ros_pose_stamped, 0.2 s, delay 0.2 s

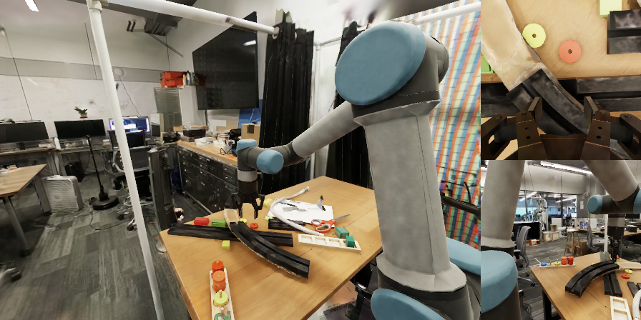R 545 55 98, 0 0 -100, -81 -58 1, 48. Camera 29 543 512, 73 -64 -25, -67 -75 -3
pose: {position: {x: 0.5448, y: 0.0553, z: 0.0981}, orientation: {x: 0.889, y: -0.458, z: -0.001, w: 0.002}}
gripper: {position: 0.0480}

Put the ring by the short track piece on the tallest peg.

pose: {position: {x: 0.5696, y: -0.0011, z: 0.0641}, orientation: {x: 0.876, y: -0.482, z: -0.001, w: 0.002}}
gripper: {position: 0.0482}
